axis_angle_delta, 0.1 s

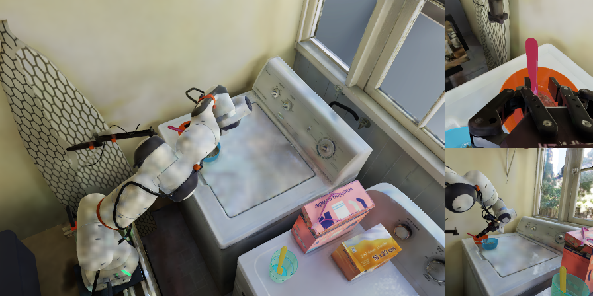R 469 373 58, -67 45 -59, 55 83 1, 33. Camera 187 -542 1178, 27 53 -80, 89 -46 0

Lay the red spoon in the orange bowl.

position: 0.0 -0.1 0.2; rotation: 0.26 0.30 -0.92 0.2; gripper: 3.3
